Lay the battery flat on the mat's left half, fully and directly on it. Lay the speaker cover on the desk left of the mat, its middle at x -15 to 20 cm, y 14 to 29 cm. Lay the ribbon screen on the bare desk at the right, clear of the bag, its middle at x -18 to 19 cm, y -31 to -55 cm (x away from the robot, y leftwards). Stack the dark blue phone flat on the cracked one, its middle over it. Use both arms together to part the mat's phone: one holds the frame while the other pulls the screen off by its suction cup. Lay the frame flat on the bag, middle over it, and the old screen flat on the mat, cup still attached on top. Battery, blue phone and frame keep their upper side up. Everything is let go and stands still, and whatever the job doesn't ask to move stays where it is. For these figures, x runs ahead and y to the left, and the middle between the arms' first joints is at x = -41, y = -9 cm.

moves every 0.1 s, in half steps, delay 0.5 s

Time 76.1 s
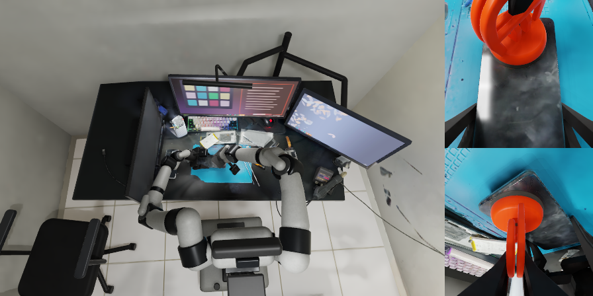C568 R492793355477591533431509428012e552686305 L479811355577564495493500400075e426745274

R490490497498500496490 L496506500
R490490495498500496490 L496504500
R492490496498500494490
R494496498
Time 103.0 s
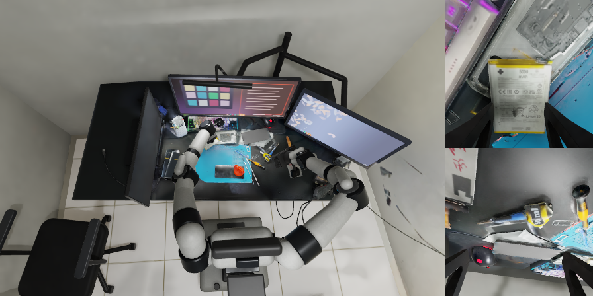C568 R573790356478588542412501453089e597681283 L480805387514599505560495420048e462720307

L487506487500502500527
L479508485502500502516
L475512487
L485522487
L490528491
L498522496
L498520498
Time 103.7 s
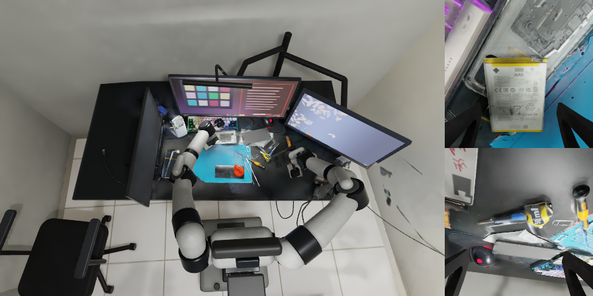C568 R573790356478588542412501453089e597681283 L479804385514599505559496419074e460720306

L500518502
L500520500
L500520498
L498514500
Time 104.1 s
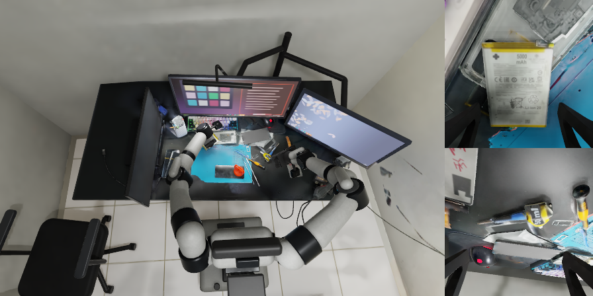C568 R573790356478588542412501453089e597681283 L477808383513599504560495420075e457721305

L498508500
L500506500500500500474
L500506500500500500474
L500506500500500500485
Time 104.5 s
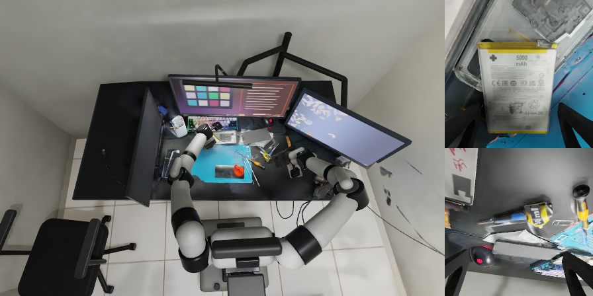C568 R573790356478588542412501453089e597681283 L477810383513599504560495420075e458722305

L498504500500500500485
L500504498500500500485
L500496498
L500488500
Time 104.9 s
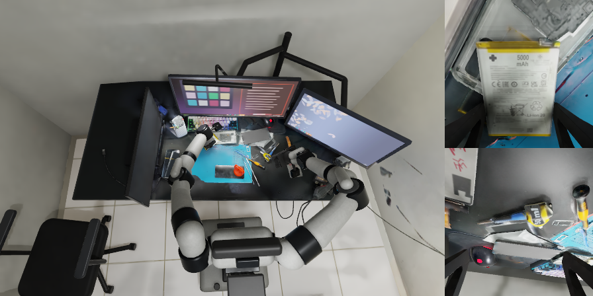C568 R573790356478588542412501453089e597681283 L477811383513599504560496420064e459723305

L500476502
L500466502
L498462506
L498474506
L500488502
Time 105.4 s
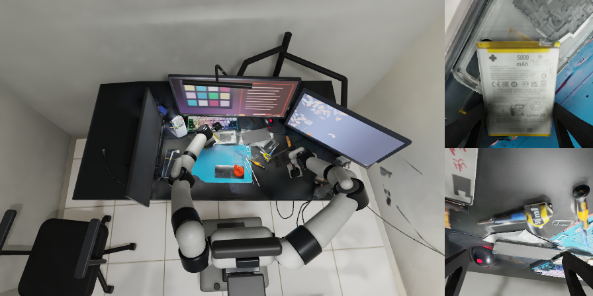C568 R573790356478588542412501453089e597681283 L477811383513599504560495420064e458722305

L500494498
L502494498
L502494500
L502494500
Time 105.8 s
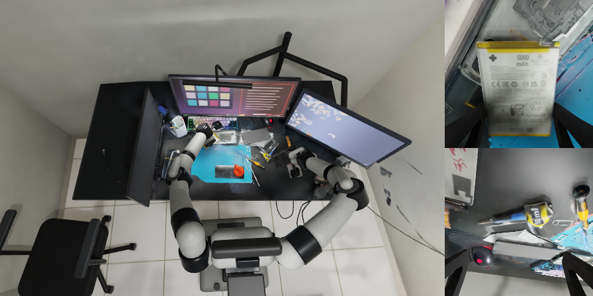C568 R573790356478588542412501453089e597681283 L477806384513599505560497420064e457721305

L502494500
L502496500
hold
hold
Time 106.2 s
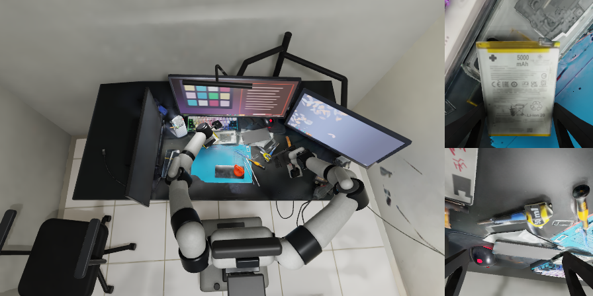C568 R573790356478588542412501453089e597681283 L477806384513599505560496420064e456721305

hold
L495500490500506500490
L491500477502514500490
L486500473502516500490
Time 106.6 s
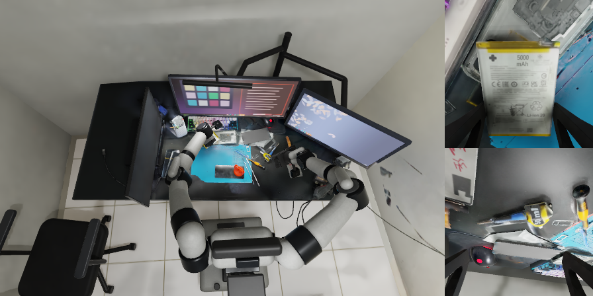C568 R573790356478588542412501453089e597681283 L477806384513599505560496420064e456720304

L481500477502514502490
L483500479504514502490
L489498479504518500490
L489498479504518500490
L485500477502516500490
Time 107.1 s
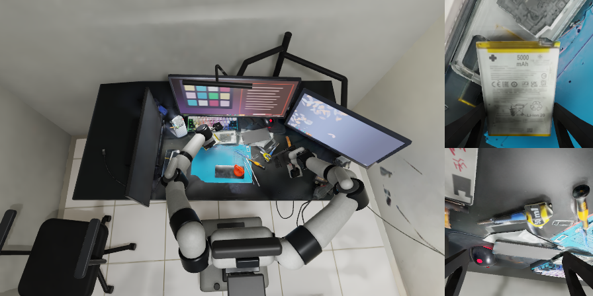C568 R573790356478588542412501453089e597681283 L476806379514599503554495416064e451720302

L491498485502510500490
L491498485504510500490
L493498480504516500490
L491500475504518500490
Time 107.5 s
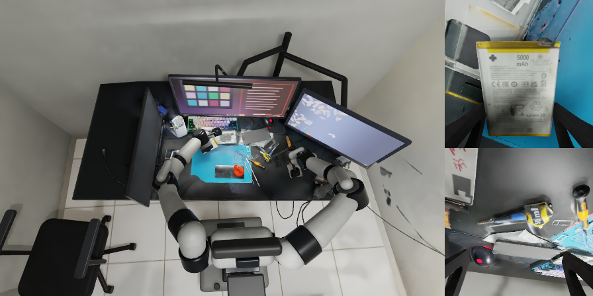C568 R573790356478588542412501453089e597681283 L474806374513599503544497410064e444719299

L485500477502516502490
L489498487502510502490
L493500488504512500490
L495504482504516500490
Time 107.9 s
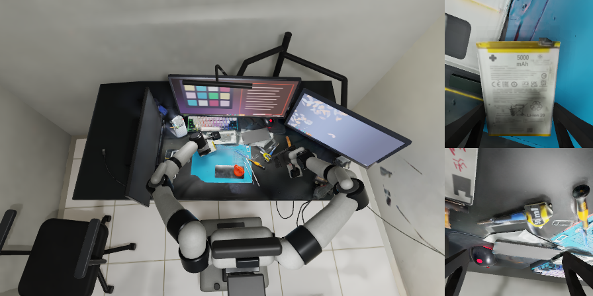C568 R573790356478588542412501453089e597681283 L473806370513599502535498406064e439717296

L489508475504518500490
L489504487504512500490
L494510500
L500520506
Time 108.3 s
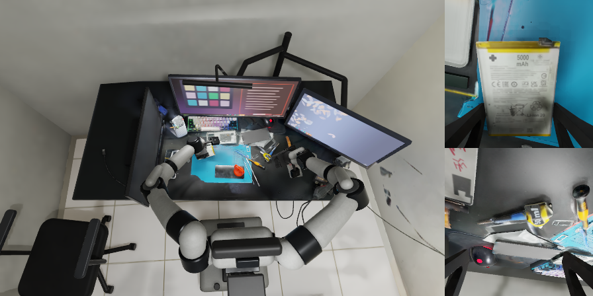C568 R573790356478588542412501453089e597681283 L471806365513599502527498404064e435715293

L502524504
L502526502
L500514504500500500520
L500508504502500500520
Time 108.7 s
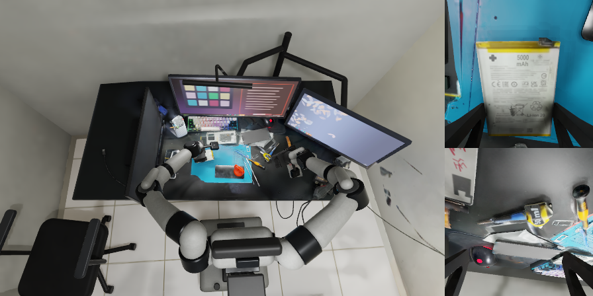C568 R573790356478588542412501453089e597681283 L469807361513599501519499402064e432714291

L502502504502500500516
L502502504
L500504504
L502504504
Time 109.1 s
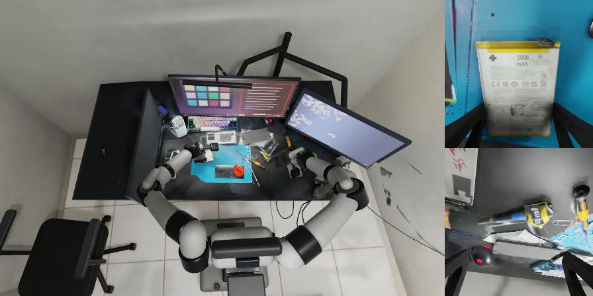C568 R573790356478588542412501453089e597681283 L469811361513599501518499402067e433716291

L500504502
L500490502
L498478502
L500476502
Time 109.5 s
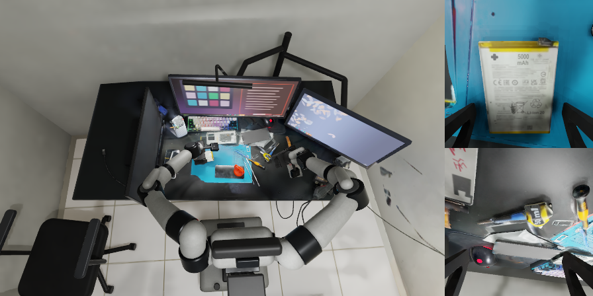C568 R573790356478588542412501453089e597681283 L469811361513599501518499402083e433716291

L498470500500500500507
L496470492498500500507
L494466492
L493468490
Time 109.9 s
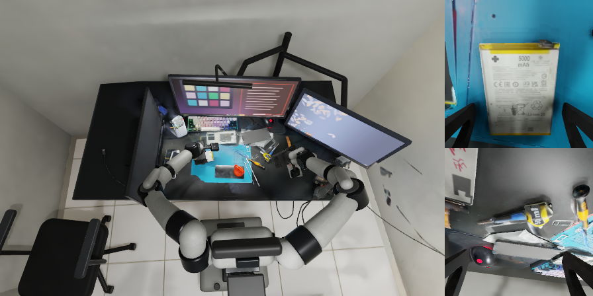C568 R573790356478588542412501453089e597681283 L470810362513599502518500402083e433715291

L493470488
L493470486
L491470487
L491470487
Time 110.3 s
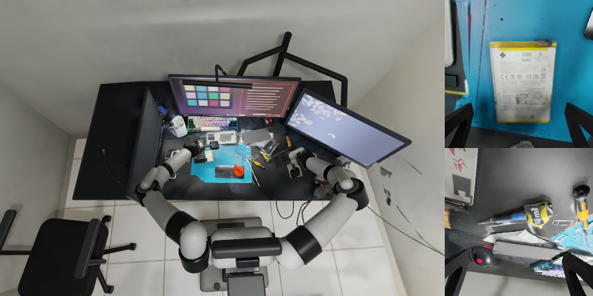C568 R573790356478588542412501453089e597681283 L469804363513599503518501402089e431712290

L491470485
L491468485
L493470488
L495482490
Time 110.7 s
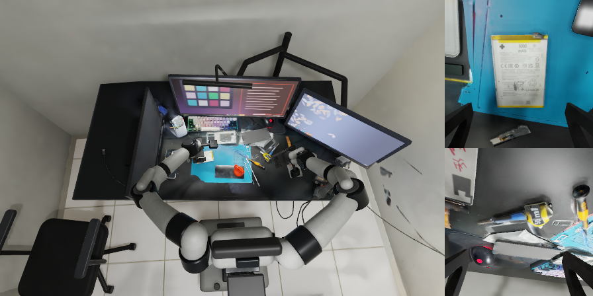C568 R573790356478588542412501453089e597681283 L468799361513599503518501402089e429708288

L498494492
L500502492
L502500492
L502500492
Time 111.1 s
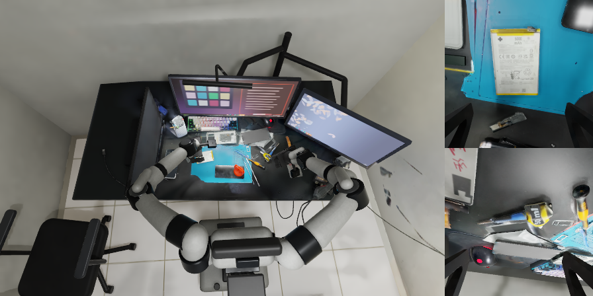C568 R573790356478588542412501453089e597681283 L466793360513599503518501402089e428705286

L500500492
L502500496
hold
hold
hold
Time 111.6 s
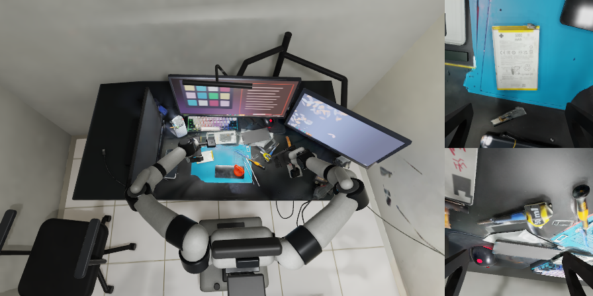C568 R573790356478588542412501453089e597681283 L466792359513599503518501402089e427704286

hold
hold
hold
hold
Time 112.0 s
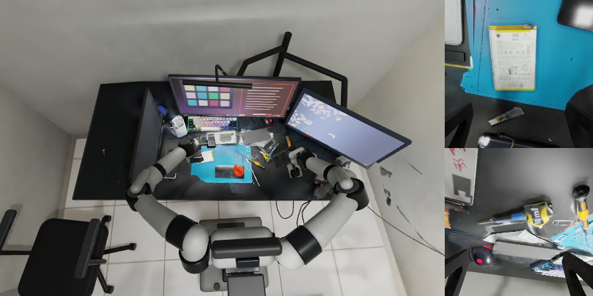C568 R573790356478588542412501453089e597681283 L466792359513599503518500402089e427704286

hold
hold
hold
hold
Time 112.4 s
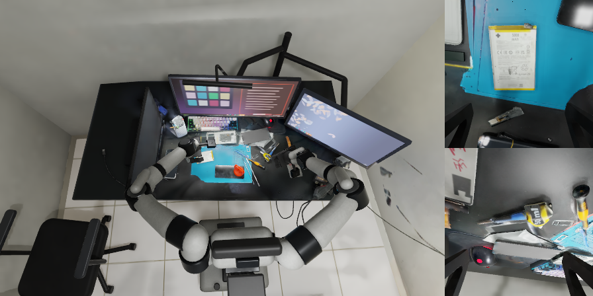C568 R573790356478588542412501453089e597681283 L466792359513599502518500402089e427703286

hold
hold
hold
hold
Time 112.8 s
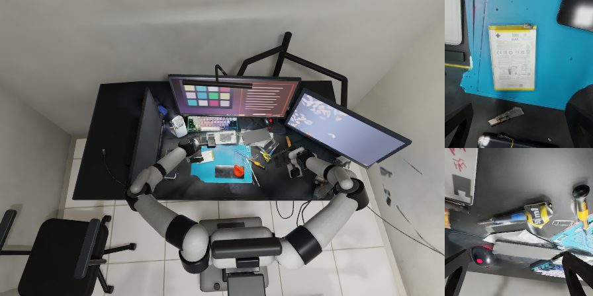C568 R573790356478588542412501453089e597681283 L466792359513599502518500402089e427703286

done
